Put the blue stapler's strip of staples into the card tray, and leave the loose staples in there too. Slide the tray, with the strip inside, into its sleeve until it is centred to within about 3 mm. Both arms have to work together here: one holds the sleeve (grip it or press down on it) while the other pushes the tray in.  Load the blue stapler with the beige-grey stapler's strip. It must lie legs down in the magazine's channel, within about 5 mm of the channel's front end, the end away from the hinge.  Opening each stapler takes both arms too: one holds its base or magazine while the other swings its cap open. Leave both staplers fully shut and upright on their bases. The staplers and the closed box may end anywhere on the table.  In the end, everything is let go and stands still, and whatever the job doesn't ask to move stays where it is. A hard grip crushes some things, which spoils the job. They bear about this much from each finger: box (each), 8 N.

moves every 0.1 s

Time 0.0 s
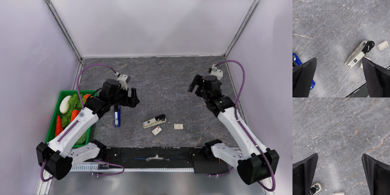C560 R568689369508552585595521479081 L477692356550560562586471458081

R497508493497498506460 L510507497499506504471
R494516485494497513460 L520513494498511509471
R491524478491496518460 L529519491497516513478
R489525474490495522460 L531518491498518514500
R485523474490494524461 L530511494500518513500
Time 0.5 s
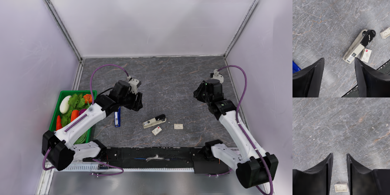C560 R567696364497559580592532479012 L486701352551571549582478447052

R484523474490494525477 L530507496502518513500
R482523474490493525500 L530508496501519513500
R481523473490493525500 L531510495501519514500
R481522474490493525500 L529512494500519514500
R481521474490493525500 L529512494500519514500
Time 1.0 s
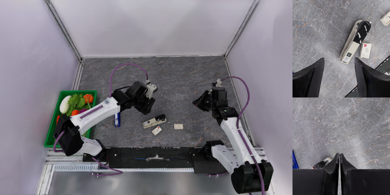C560 R564707355477566571582553477000 L498708348548581535569489429052

R481520474490493526500 L529512493500520514500
R480519473490492526500 L529513494500520514500
R480517474491492526500 L528513493499520514500
R480515476492492525500 L527513493499519514500
R481512478494492523500 L524512493499517513500
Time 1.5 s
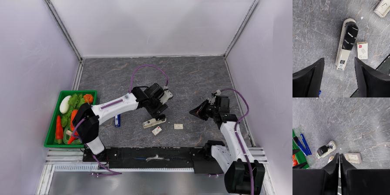C560 R560718345456568559566569470000 L510716345540589521552497414052

R483509482496493521500 L520511493499516512500
R487503489499494516500 L511506495499511508500
R489503493499495513500 L507506498499508507500
R491504495499496511500 L504506499500506505500
R492506495498496510500 L506506500500506505500
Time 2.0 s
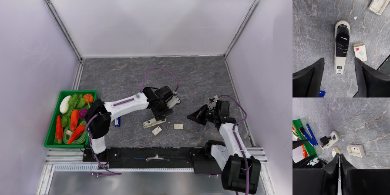C560 R557722340444563553555577467000 L515721343533593515541500409052

R493506495498497509500 L505507500500505504500
R494504496499497508500 L506505499500505504500
R495503497500497507500 L506503500500504503500
R495503497500498506500 L506502500500504502500
R495503497500498506500 L506502500500504502500
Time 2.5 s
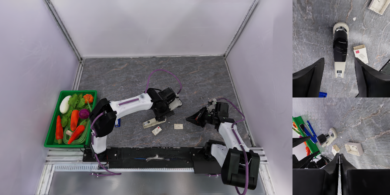C560 R556726338439562550551578464000 L516725342530595513537501407052

R496502497500498505500 L504502500500503502500
R496499498501498505500 L504499501500503502500
R497497500501498504500 L503497501
R497496500502498504500 L503495501
R498496500502498503500 L502495501
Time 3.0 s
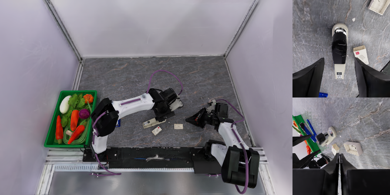C560 R555727337438561549549579463000 L517726342529595512536501407052

R498496500502498503500 L502496501
R498497500502498502500 L502497501
R498498500
hold
hold
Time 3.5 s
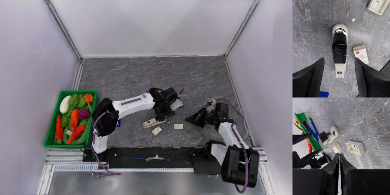C560 R555726338435559549548581465000 L517725342528595512534501406052

hold
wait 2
L500510501499499500500
L499521500499499502500
L498532500498498503500
L498540500498498503500
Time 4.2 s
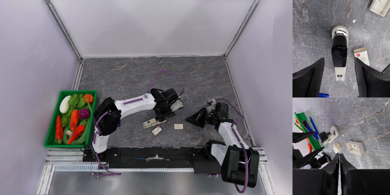C560 R555726338435559549548581466000 L518728342527596511534501406052

L496535499498498503500
L496527499498498502500
L498514500
L499508500
L498507499500499500487
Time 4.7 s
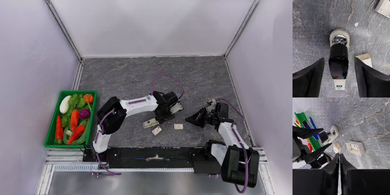C560 R555726338435559549548581466000 L517736342524597509534500406051

L497507499499499500487
L497507499499498501490
L496507499
L497507498
L497505498
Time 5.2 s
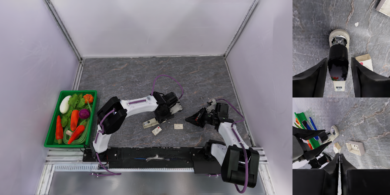C560 R555726338435559549548581466000 L517737342523597509535500406040

L499503499500499500460
L500501500500499499460
L501500500500500499473
L500500500500500500473
L501499500500500500473
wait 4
R490504508 L503488504502498497490
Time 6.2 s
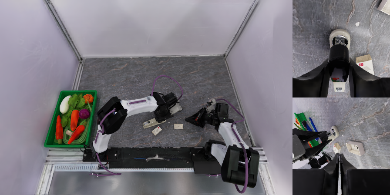C560 R555726338436559549548581465000 L516738342523597509535500406027

R480508516 L505477509503496494490
R471510523 L507477518503489494490
R469508531502503501500 L508476528503483494490
R471505538504505501500 L510476538503477494490
R471502543507506501500 L509481544502474496490
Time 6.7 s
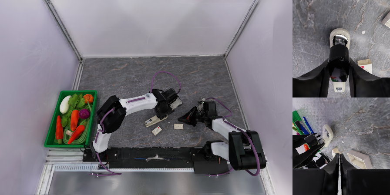C560 R544734341434563542550578462000 L519734348526595514549499413027

R471501543507506502500 L505489541501473499490
R472496543509506502500 L501494534499475501490
R477489542510505503500 L498493524499481501490
R479484542511505503500 L497494516499486501490
R481483539511504503500 L497495511499491501490
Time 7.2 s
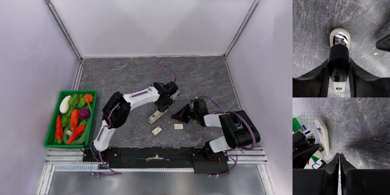C560 R536739348436564543550577460000 L520735358522596519568499427027

R482486533509503503500 L497496509499494501490
R483488528508502502500 L498497508500496502490
R485487526507502502500 L498496508500496501490
R486486524507502502500 L498494509500497501490
R488488522507502503500 L498497507
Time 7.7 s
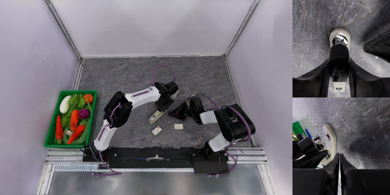C560 R532740353437563545550578462000 L520737358519597518572499430027

R490492520506502502500 L497499507500498502490
R490494519506501502500 L497501506
R491491518506501502500 L497500506
R491487518507500503500 L497500506
R492485517507500503500 L497500506
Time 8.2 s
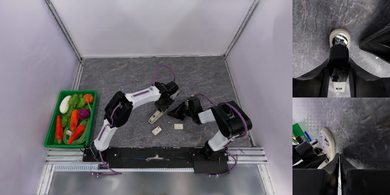C560 R531742354437563546549578461000 L520737359518597518572499431027

R493486515506500502500 L497500506
R493486515506500502500 L497500506
R493486515506500502500 L497500506
R494488513505500502500 L497500506
R496492508504500502500 L497499505
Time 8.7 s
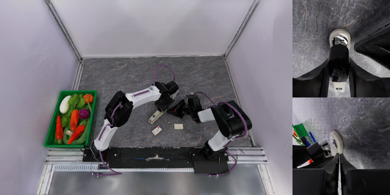C560 R529739358436559549548580465000 L520738359518597517573499431027

R499497503 L498499504
L499498503
R500501499 L500498501
R500502498
R500502498
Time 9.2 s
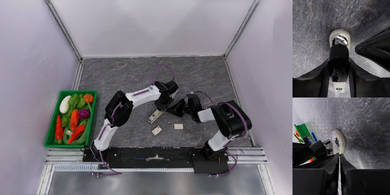C560 R529738359436558550547581466000 L519738360517597519573500432027

R500502498 L500498499
R501502498 L500498499
R501502498
R500501498
R500501498
R501501498
R501502498
R496502500
R492502503
R488501506
R487499510
R490496514
R493496514
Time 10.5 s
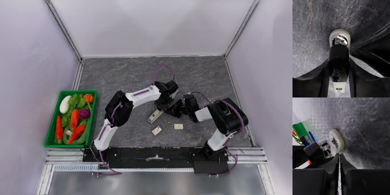C560 R526740358435560547548580465000 L519738360517597519573500432027

R496499512
R496501511
R496503510
R497506508 L501499498
R498506507 L503499497
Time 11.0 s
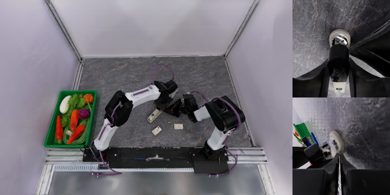C560 R524740360433557548546582467000 L518738362515597520574502432027

R500509505 L504499496
R501512503499502497500 L504499496
R502512503498502497500 L505499496
R502512502497502496500 L505499495
R503512501497502496500 L506499495498501498490
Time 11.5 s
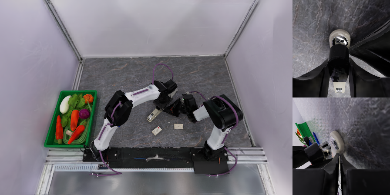C560 R523740361432554549544584468000 L517738362514597520574503433027

R504512501497502495500 L506499495498501498490
R504512501497502495500 L506499495498501498490
R504512501497502495500 L506499495498501498490
R504512501497502495500 L506499495498501498490
R504512501497502495500 L506499495498501498490
R504512501497502495500 L505499495
R504512501497502495500 L505499496
R504512501497502495500 L505499496
R504512501497502495500 L505499496
R504512501497502495500 L505500496
R504512501497502495500 L505500496
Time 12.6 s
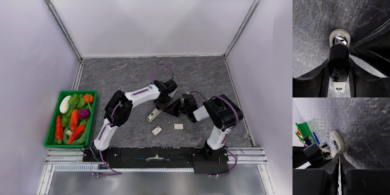C560 R523740361432554549544584468000 L517737362514597520574503433027

R504512501497502495500 L505500496
R504512501497502495500 L505501496
R504512501497502495500 L504501496
R504512501497502495500 L504501496
R504512501497502495500 L504501496
R504512501497502495500 L504501496
R503509500497502497500 L504501496
R503505500498501498500 L504501496
R502502499499501499500 L504501496
R501499498500500500500 L504501496
R502499498 L504501497
R502499498 L505501497
R506499497 L505501497
R509499495 L505501498
R511499494 L505501498
